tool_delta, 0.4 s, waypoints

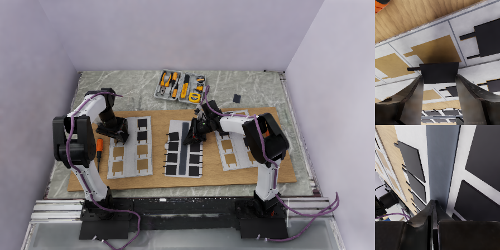R 10 932 456, -74 67 2, 67 74 -1, 0. L -276 917 475, 0 100 -7, 27 7 96, 43. Camera 964, 2 86 50, 100 -2 0

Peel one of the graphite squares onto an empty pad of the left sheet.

R500510501495501501500 L511502490493501469490
